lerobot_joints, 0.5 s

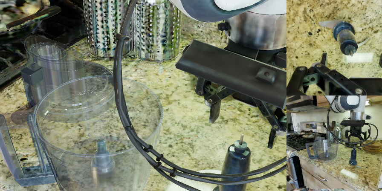R joints -11 9 -13 -124 5 135 -28, 518 -227 148, 3 1 -100, 0 100 1, 88. Camera 41 -391 573, 65 47 -59, 58 -81 0
{"j1.pos": -11.5, "j2.pos": 9.3, "j3.pos": -12.8, "j4.pos": -123.7, "j5.pos": 5.3, "j6.pos": 134.8, "j7.pos": -28.1, "grip.pos": 100}

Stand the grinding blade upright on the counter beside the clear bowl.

{"j1.pos": -11.5, "j2.pos": 3.8, "j3.pos": -13.1, "j4.pos": -118.1, "j5.pos": 1.9, "j6.pos": 122.7, "j7.pos": -25.6, "grip.pos": 99}
